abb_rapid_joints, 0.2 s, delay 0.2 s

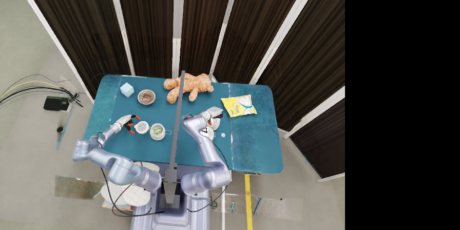R joints 114 -95 -24 -65 87 60 -70, 468 -268 100, 0 0 -100, 91 -42 0, 89, tips -47 72 134, -55 148 140, -55 70 80, -68 75 69, -80 72 53. L joints -23 -79 -20 -63 116 37 -63, 385 268 56, -15 -81 -57, 99 -17 -2, 99, tips 14 65 137, 30 158 139, 27 75 86, 41 74 67, 63 71 73. Camera -177 -11 1370, 46 2 -89, 8 -100 1
T_ROB_R: MoveAbsJ [113.6,-95.5,-24.2,-65.5,87.1,59.6,-69.6], vmax, fine, tool0;
T_ROB_R: g_MoveTo 89.1;
T_ROB_R: Set_thumb [-46.6,71.7,134.0];
T_ROB_R: Set_index [-55.5,148.5,140.5];
T_ROB_R: Set_middle [-55.0,70.0,80.4];
T_ROB_R: Set_ring [-67.8,74.9,68.6];
T_ROB_R: Set_little [-79.8,72.0,53.1];
T_ROB_L: MoveAbsJ [-22.9,-79.4,-19.9,-63.0,116.4,37.4,-63.3], vmax, fine, tool0;
T_ROB_L: g_MoveTo 98.8;
T_ROB_L: Set_thumb [14.3,65.5,136.9];
T_ROB_L: Set_index [29.6,158.1,139.0];
T_ROB_L: Set_middle [27.1,74.6,86.3];
T_ROB_L: Set_ring [40.6,74.2,66.8];
T_ROB_L: Set_little [63.1,70.7,73.3];

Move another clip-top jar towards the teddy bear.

T_ROB_R: MoveAbsJ [115.7,-92.1,-24.7,-71.2,83.4,58.3,-67.4], vmax, fine, tool0;
T_ROB_R: g_MoveTo 65.4;
T_ROB_L: g_MoveTo 105.0;
T_ROB_L: Set_thumb [14.2,66.2,136.7];
T_ROB_L: Set_index [29.7,157.3,139.2];
